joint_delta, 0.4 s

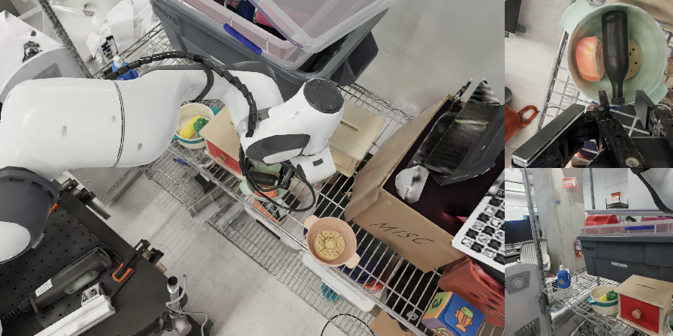R joints -14 61 -14 -64 20 118 38, 704 -264 99, -2 13 -99, 94 35 2, 33. Camera 365 -455 891, 34 30 -89, 64 -77 -1

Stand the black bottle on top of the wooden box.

R488547519517507540501499
